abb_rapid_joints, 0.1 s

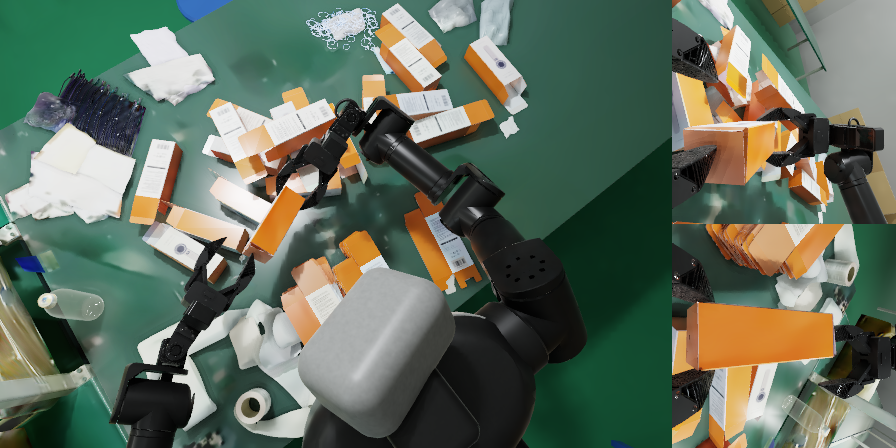R joints -40 -25 28 -59 -4 -31 90, 473 -80 157, -15 84 -52, 85 38 36, 60. L joints -4 62 -29 -120 25 0 -19, 430 81 212, 49 -83 -27, -85 -38 -36, 62. Camera 133 29 1091, 23 -17 -96, -59 -81 0
T_ROB_R: MoveAbsJ [-40.2,-24.9,27.7,-58.7,-4.4,-30.7,90.3], vmax, fine, tool0;
T_ROB_R: g_MoveTo 60.2;
T_ROB_L: MoveAbsJ [-3.6,62.2,-29.3,-119.9,24.7,-0.4,-19.3], vmax, fine, tool0;
T_ROB_L: g_MoveTo 62.4;

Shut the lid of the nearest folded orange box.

T_ROB_R: g_MoveTo 45.5;
T_ROB_L: MoveAbsJ [-5.0,60.6,-30.1,-119.5,24.1,0.7,-19.9], vmax, fine, tool0;
T_ROB_L: g_MoveTo 62.5;
